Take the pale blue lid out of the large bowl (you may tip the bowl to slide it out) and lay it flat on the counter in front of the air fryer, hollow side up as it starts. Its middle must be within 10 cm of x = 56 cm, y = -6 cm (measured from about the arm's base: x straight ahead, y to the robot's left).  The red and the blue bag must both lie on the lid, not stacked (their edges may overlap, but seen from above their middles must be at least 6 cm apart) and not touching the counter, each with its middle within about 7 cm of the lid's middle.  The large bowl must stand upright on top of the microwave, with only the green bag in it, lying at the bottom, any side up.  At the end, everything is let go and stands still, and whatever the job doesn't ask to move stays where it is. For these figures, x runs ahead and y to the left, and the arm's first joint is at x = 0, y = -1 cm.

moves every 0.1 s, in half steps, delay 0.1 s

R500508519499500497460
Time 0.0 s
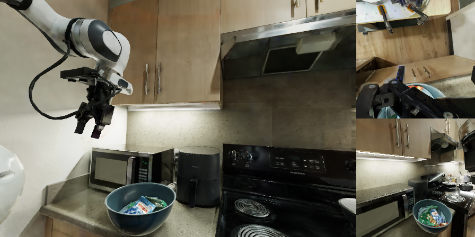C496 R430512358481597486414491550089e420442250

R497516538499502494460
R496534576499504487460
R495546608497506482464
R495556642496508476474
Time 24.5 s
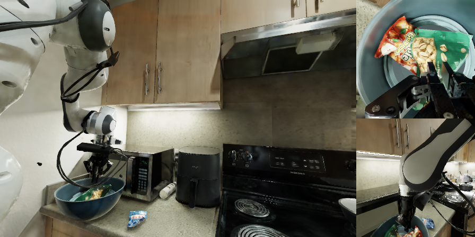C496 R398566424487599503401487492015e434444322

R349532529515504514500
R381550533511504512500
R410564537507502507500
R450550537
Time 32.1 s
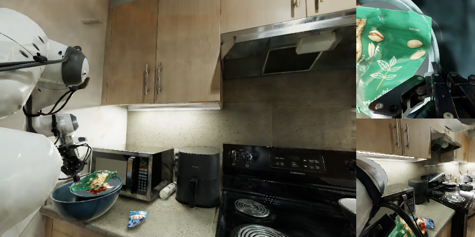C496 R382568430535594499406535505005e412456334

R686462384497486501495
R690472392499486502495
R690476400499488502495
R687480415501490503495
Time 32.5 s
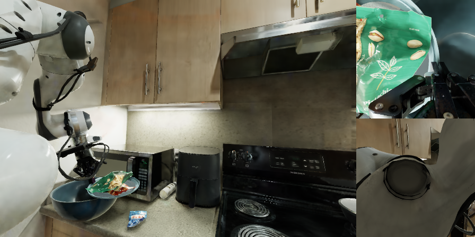C496 R406568421535593499407536502005e421447325

R684486428501490503495
R677502438501492503495
R672518446501492503495
R662540451501494503495
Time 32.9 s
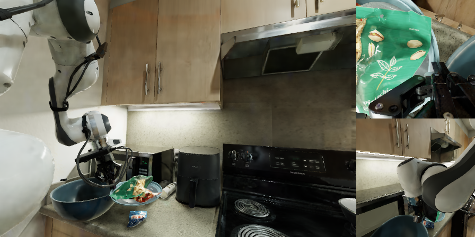C496 R437572413536593499407536500005e429442318

R653558458501494503495
R642572463501494503495
R635584470501494503495
R617584477501494503495
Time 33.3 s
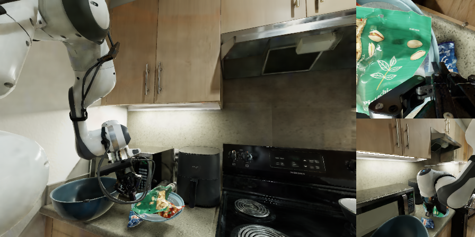C496 R458582408535594500406535500005e435443320

R601578484501494503495
R570570490501494503495
R547562497
R526542505
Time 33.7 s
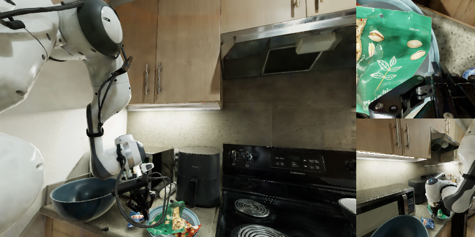C496 R472597404534594500406534499005e439448329

R515526510
R511514512
R508510510
R506506509
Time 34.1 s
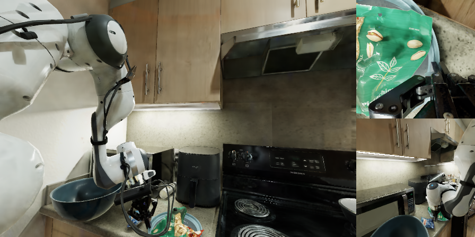C496 R474603404534594500406534496005e440452334

R507502507
R506500506502502501514
R504500505502502501512
R504500505502502501512
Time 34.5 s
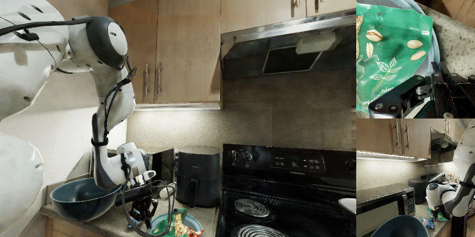C496 R474604405535594500406535496010e440453334

R504496505
R504490505
R503488502
R503490499
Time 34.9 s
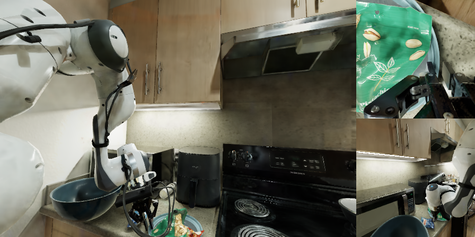C496 R475605405535594500406535497018e440454335

R502490497
R500492496
R498492496
R496492495
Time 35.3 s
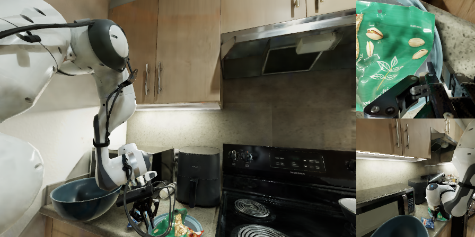C496 R475604406535594501406535498018e440453335

R496494495
R495498492
R495500492
R495500492
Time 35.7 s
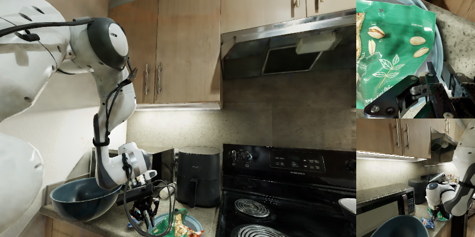C496 R475603406535594501406535498018e440453335

R498500496
hold
hold
hold
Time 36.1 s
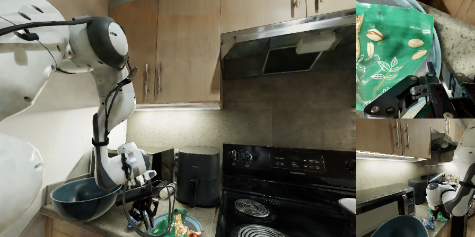C496 R475603405534594501406534498018e441452333

R493480500
R484458499
R500426504500502507540
R519402507499504513540
R567400517500508526540
R607410526499512535540
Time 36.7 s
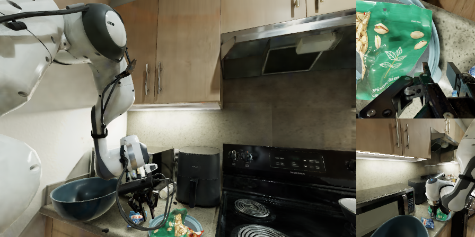C496 R475592407528596500404528502039e443448328

R628448537501518539540
R632482549503524540540
R607514552502522534531
R581534555501520529521
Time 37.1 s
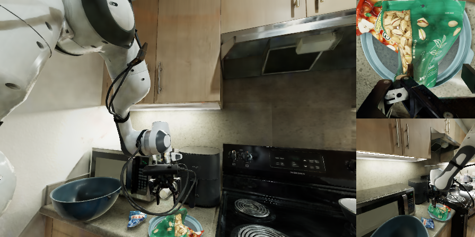C496 R493583409510599501401510514073e450447323

R545540548497512519512
R520536539497504512500
R504528531498500506500
R499520523
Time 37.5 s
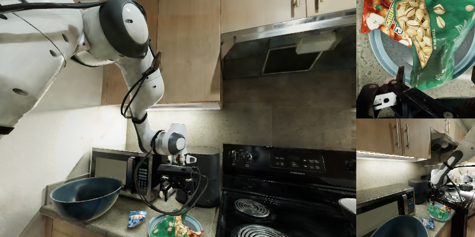C496 R501585414501600501402501521089e456451327

R501514517
R505514515
R504514512
R504512509
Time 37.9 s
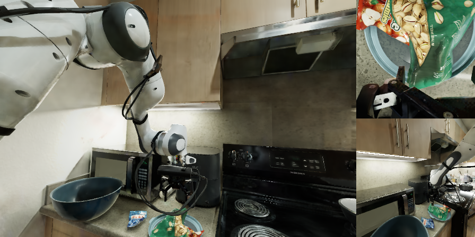C496 R501586415500600501402500521089e457452328

R501508506
hold
hold
R499496497
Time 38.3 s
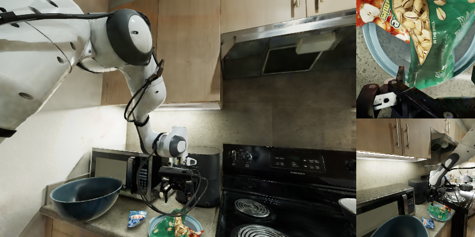C496 R501588416500600500402500520089e458454330

R499496497
R499496497
R499496497
R499496497
R498496496
R498496496
R499496497
R499496497
R500496496
R500498496
R499498497
R498500496
R498500496
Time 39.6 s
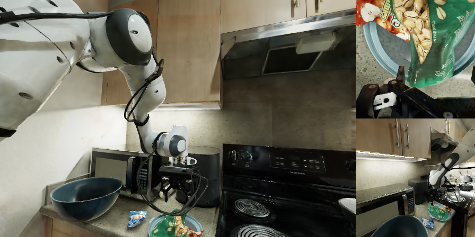C496 R501587416500600500402500520089e458453330

R498500496
hold
hold
hold
hold
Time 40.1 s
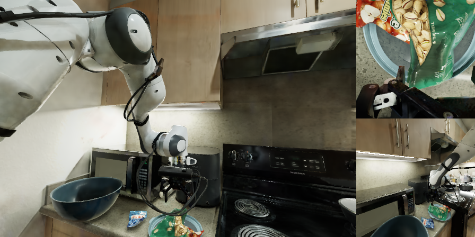C496 R501587416500600500402500520089e458453330

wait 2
R498522506500496500500
R498544511500492500500
R497560512500490500500
R501574517501490498500
R503576518501492498500
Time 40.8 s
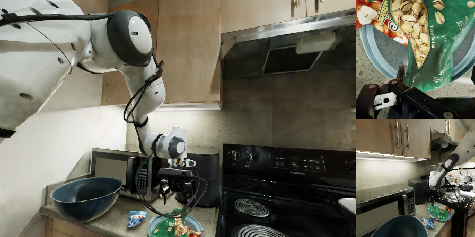C496 R500590415499600499402499518089e458454331

R507572519
R509562520
R512554522
R514548523
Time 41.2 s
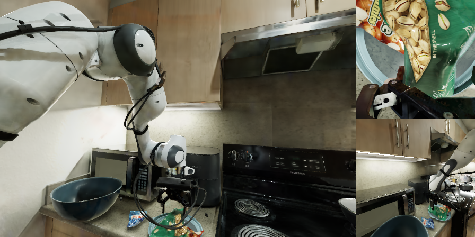C496 R499599414499600498401499516089e460458334

R514544523
R514542523
R512540522
R512534522
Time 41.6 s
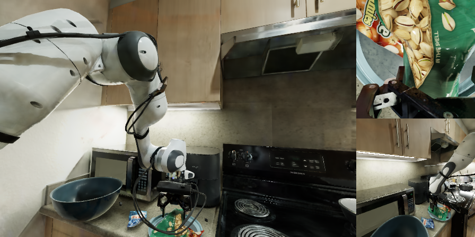C496 R499603415499600498401499516089e461460336

R513526520
R513520520504498498460
R513518520504498498460
R511518519502498497460
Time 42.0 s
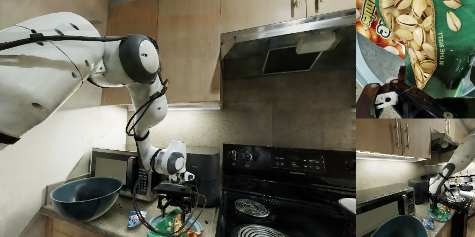C496 R499604415499600499401499516078e461461337

R510520518501498498460
R509520515501498498460
R507520512501498498460
R504520505
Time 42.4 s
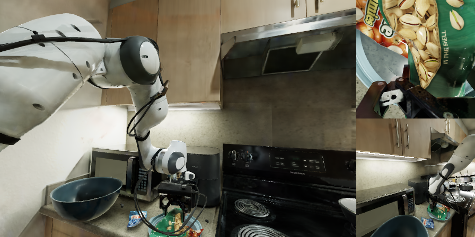C496 R500604417499600500401499516077e461462337

R502520501
R501520498
R499520497
R499520497
R499520497
R499520497
R499520497
R499520497
R499520497
R498520496
R498520496
R498520496
R498520496
R498520496
R498520496
R498520496
R498506496
R498492496
R496468495
R494442494
R472404492
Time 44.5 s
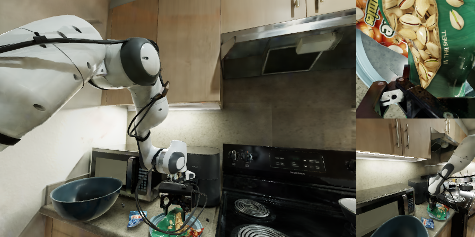C496 R501604418500600500401500515076e461462337

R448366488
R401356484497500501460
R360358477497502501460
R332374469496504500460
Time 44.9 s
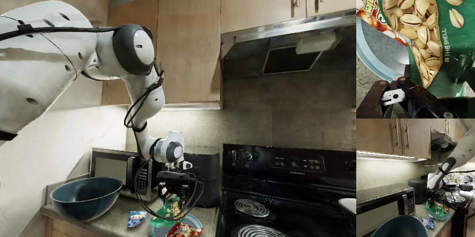C496 R495591422500600502401500513073e457456333

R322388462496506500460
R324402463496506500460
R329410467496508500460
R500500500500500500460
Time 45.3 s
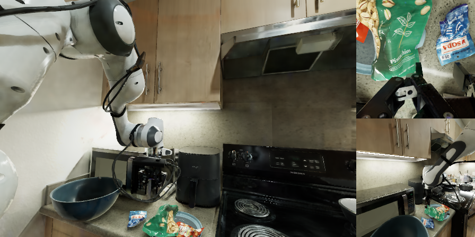C496 R468577423499600502401499512043e447448326

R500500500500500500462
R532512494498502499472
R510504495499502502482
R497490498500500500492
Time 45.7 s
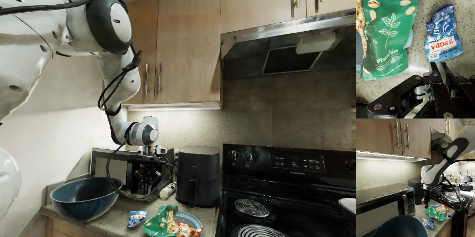C496 R465578424498600502401498512000e445447325

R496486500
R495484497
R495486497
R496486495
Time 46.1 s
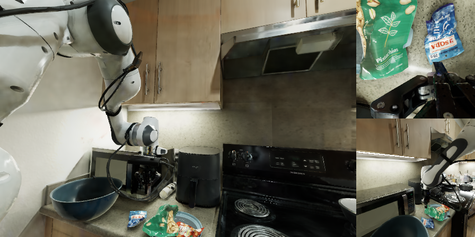C496 R465578424498600503401498512000e445447326

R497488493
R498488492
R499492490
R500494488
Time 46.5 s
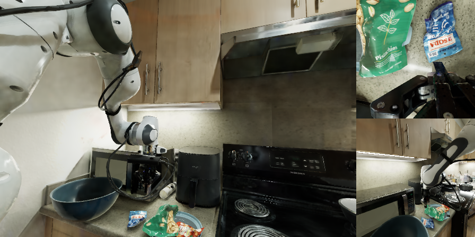C496 R465576425499600504401498512000e445447325

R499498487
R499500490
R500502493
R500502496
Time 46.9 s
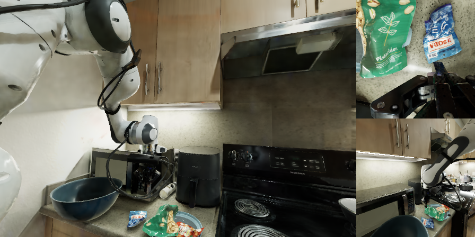C496 R465576424499600503401498512000e445446325

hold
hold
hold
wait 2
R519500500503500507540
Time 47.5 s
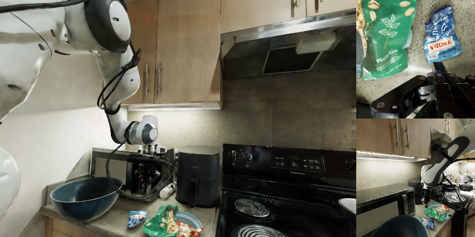C496 R465576423498600502401498512000e446446324

R537502498505498515540
R569506496509496527540
R591508494513494539540
R614514497516492549540
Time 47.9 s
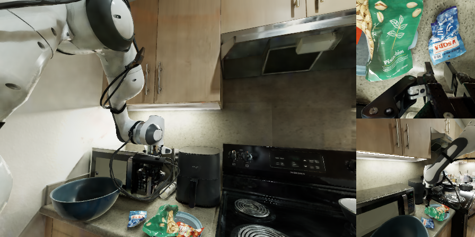C496 R471576422492600504401491512027e449447324

R628520504519490555540
R625536513521490556540
R615554521522490555538
R586566529520492546529
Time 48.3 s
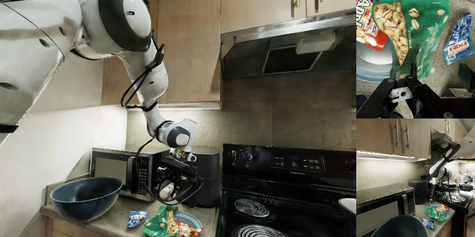C496 R492577415464593511407463508070e462451323

R562572533517494537519
R532556539514494523510
R512536541510496514500
R499518539509498508500
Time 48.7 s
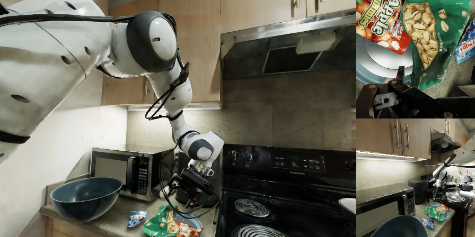C496 R500585415452587514413451504089e473459326

R497506534508498505500
R500504526507498504500
R503506521507498504500
R504510517504500505500
